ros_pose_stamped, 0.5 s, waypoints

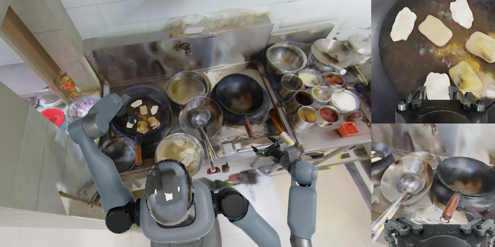R 309 -465 294, 77 28 -58, 36 -93 4, 103. L 598 275 144, 13 -7 -99, -65 -76 -3, 45. Camera -86 -47 1329, 47 -3 -88, -10 -99 -2
right_pose: {position: {x: 0.3094, y: -0.4646, z: 0.2944}, orientation: {x: -0.871, y: -0.173, z: -0.455, w: 0.067}}
right_gripper: {position: 0.1032}
left_pose: {position: {x: 0.5984, y: 0.2748, z: 0.1444}, orientation: {x: 0.936, y: -0.345, z: 0.073, w: 0.011}}
left_gripper: {position: 0.0445}

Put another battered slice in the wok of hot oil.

left_pose: {position: {x: 0.5999, y: 0.2746, z: 0.1297}, orientation: {x: 0.936, y: -0.345, z: 0.073, w: 0.010}}
left_gripper: {position: 0.0569}
